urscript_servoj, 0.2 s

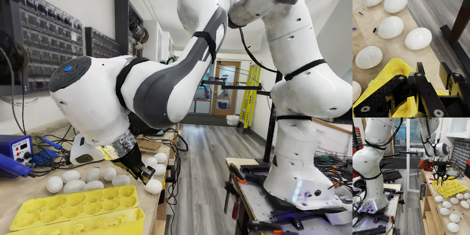R joints 5 25 23 -115 -36 108 -12, 478 126 108, -17 -56 -81, -88 46 -13, 28. Camera 368 566 383, 5 -98 -21, -100 -6 5
servoj([0.0914, 0.4405, 0.3952, -2.0006, -0.6247, 1.8779, -0.2070])
rq_move(174)

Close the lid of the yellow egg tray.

servoj([0.1327, 0.3326, 0.4521, -2.1992, -0.8233, 2.0579, -0.3227])
rq_move(172)
